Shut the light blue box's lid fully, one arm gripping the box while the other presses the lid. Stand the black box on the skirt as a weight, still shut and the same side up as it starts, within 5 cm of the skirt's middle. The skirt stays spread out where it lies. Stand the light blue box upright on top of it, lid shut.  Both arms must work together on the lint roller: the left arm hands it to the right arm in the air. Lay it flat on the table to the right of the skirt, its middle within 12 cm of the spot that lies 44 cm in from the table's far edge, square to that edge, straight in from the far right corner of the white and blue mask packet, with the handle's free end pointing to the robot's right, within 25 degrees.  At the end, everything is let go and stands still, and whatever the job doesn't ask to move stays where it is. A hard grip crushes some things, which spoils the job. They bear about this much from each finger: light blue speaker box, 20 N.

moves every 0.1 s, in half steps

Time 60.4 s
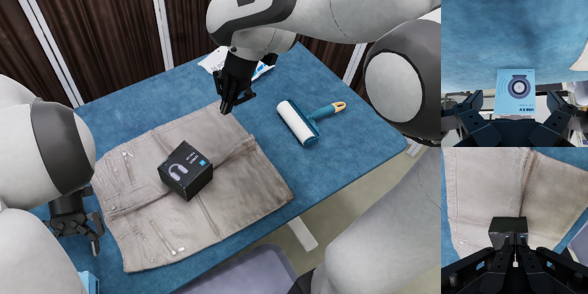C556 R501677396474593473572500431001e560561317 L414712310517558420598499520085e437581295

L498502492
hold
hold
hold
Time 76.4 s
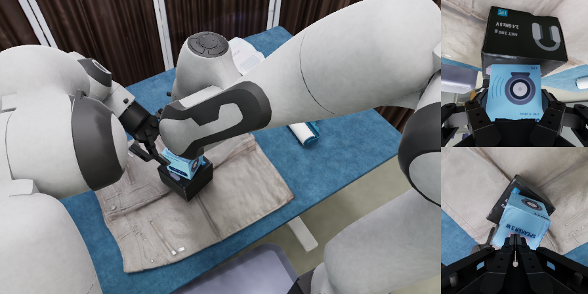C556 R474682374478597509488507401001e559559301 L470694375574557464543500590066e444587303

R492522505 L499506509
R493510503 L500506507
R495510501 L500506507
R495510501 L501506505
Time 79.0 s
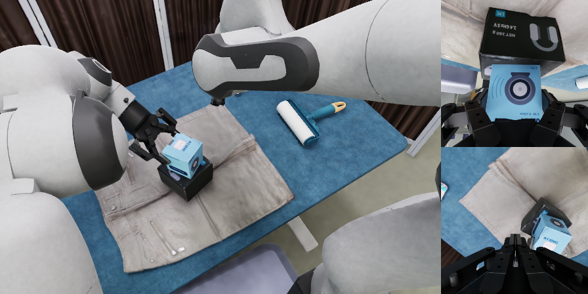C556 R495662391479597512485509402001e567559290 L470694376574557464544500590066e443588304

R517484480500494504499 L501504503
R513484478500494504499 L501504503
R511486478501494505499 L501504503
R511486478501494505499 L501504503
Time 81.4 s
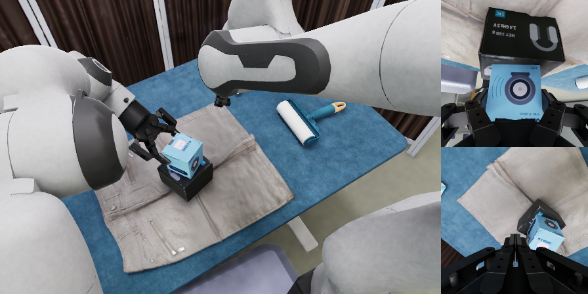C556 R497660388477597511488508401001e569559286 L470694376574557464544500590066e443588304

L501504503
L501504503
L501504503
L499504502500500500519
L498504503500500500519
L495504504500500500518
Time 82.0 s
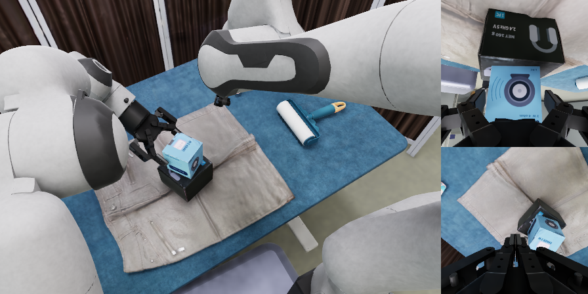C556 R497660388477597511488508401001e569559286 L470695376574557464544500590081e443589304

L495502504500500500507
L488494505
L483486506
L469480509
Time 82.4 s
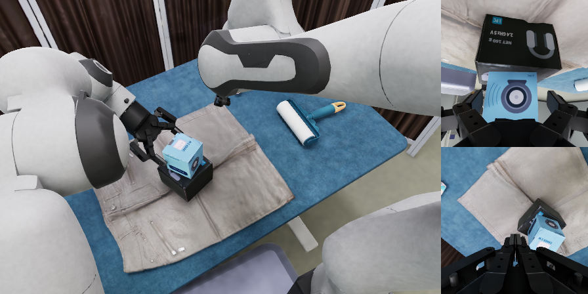C556 R497660388477597511488508401001e569559286 L469696378574557464544500590085e443590305

L458474512
L449470512
L446466510
L438450498502502508500
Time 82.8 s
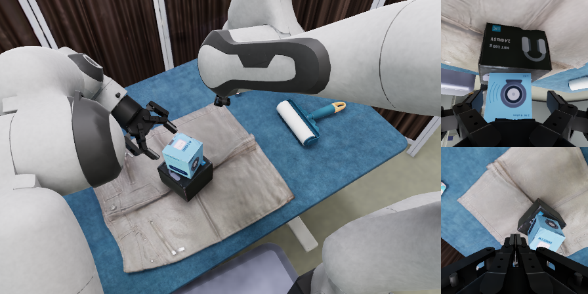C556 R497660388477597511488508401001e569559286 L464694381574558466542498591085e441591305

L431432487505502519500
L427408470510504529500
L425384453513504538500
L434380447513502538500
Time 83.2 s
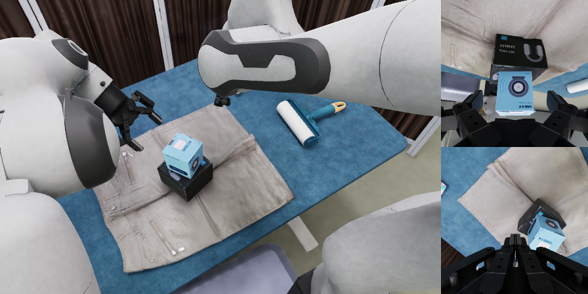C556 R497660388477597511488508401001e569559286 L454685382568567469544497590085e441587302

L447390441511500537500
L468426444507498527500
L486460450500498519500
L493486456497498512500
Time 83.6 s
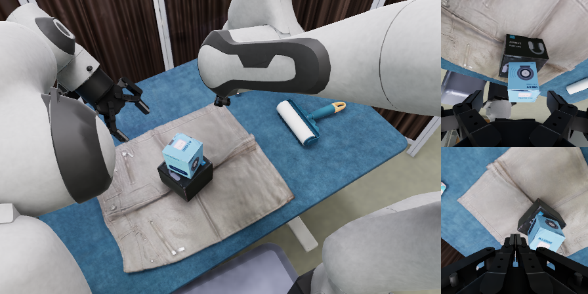C556 R497660388477597511488508401001e569559286 L449674380561575473544496590085e444578293

L495498462497500510500
L494498466497500510500
L492494470497500510500
L493488473498500508500
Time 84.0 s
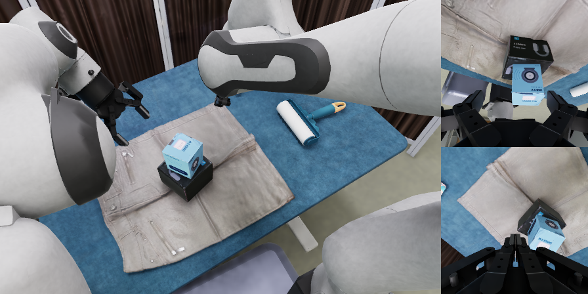C556 R497660388477597511488508401001e569559286 L449676378559576472544499590085e444577292

L496484479
L499486486
L500492493
hold
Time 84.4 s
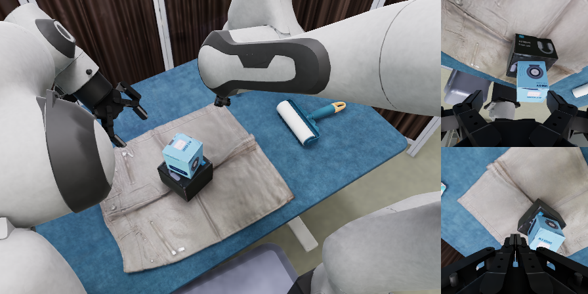C556 R497660388477597511487508401001e569559286 L448673375558577472544500590085e445574289

L501506503
L500510504
L500508504
L499506506
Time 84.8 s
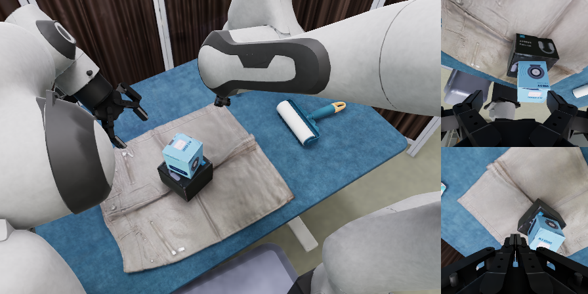C556 R497660388477597511487508401001e569559286 L449673374558577472544500590085e445574289

L499504506
L499504506
L499504506
L499504506
L499504506
L498502508
L499500506
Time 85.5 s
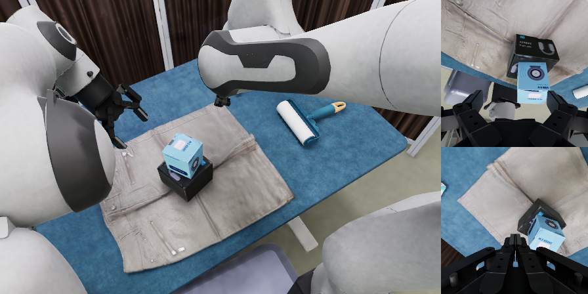C556 R497660388477597511487508401001e569559286 L448674375558577472544500590085e445574289

L500498504
hold
hold
L501496498
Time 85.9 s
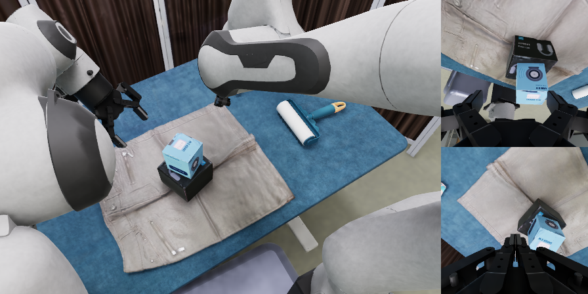C556 R497660388477597511487508401001e569559286 L448674376557577472544500590085e445575290

L502498497
L502498497
R500498500502500501540 L502498497
R500498500502500501540 L502498497
R501500498500500500540 L502498497
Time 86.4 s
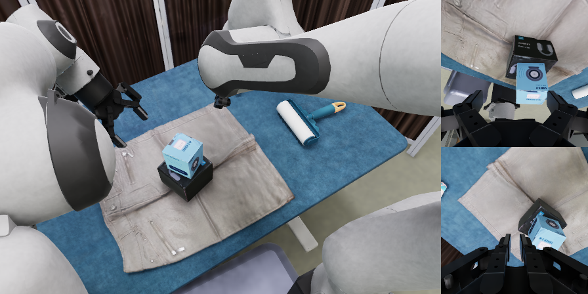C556 R497660388477597511487509401020e569559286 L448674375558577472544500590085e445575290

R502500497500500500540
R500500496500500500540
R499500497500500500540
R499498497500500500534
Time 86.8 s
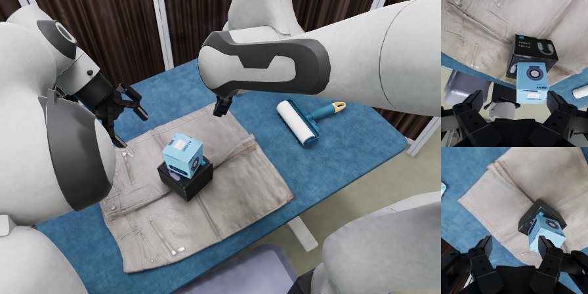C556 R497660388477597511487509401069e569559286 L448674375558577472544500590085e445575290

R499498497500500500522
R499498497500500500510
hold
hold
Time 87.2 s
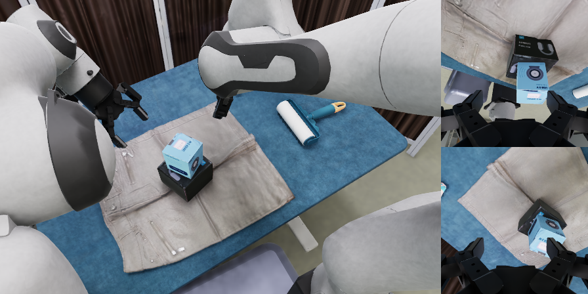C556 R497660388477597511487509401085e569559286 L448674375558577472544500590085e445575290

hold
hold
hold
hold
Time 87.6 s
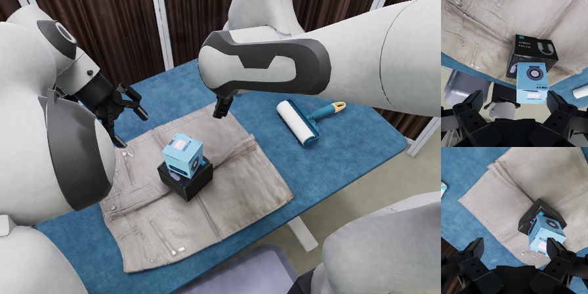C556 R497660388477597512487509401085e569559286 L448674375558577472544500590085e445575290

hold
hold
hold
hold
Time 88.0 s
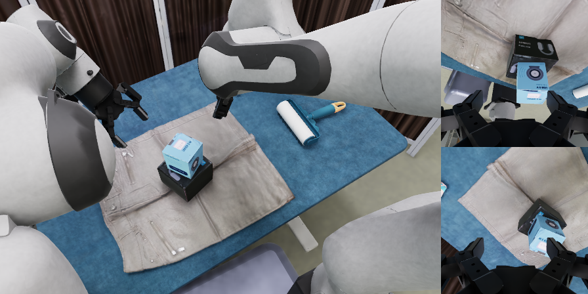C556 R497660388477597512487509401085e569559286 L448674375558577472544500590085e445575290

hold
hold
hold
hold
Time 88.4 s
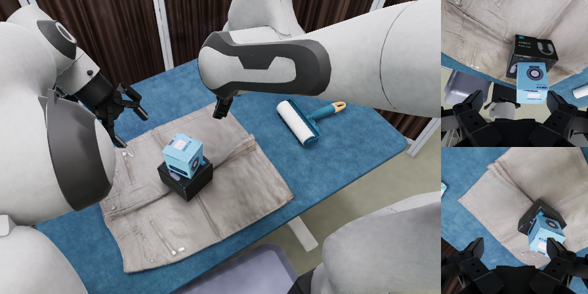C556 R497660388477597512487509401085e569559286 L448674375558577472544500590085e445575290

done
